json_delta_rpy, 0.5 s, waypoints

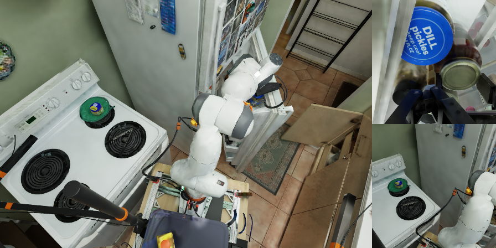R 643 -180 182, 28 15 -95, -55 83 -3, 52. Camera -249 -5 1138, 50 12 -86, 24 -97 0

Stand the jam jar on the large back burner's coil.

{"arm": {"position": {"x": -12.1, "y": 7.3, "z": 90.0}, "rotation": {"roll": 0.3, "pitch": 0.7, "yaw": -0.7}, "grip": 0.13}}
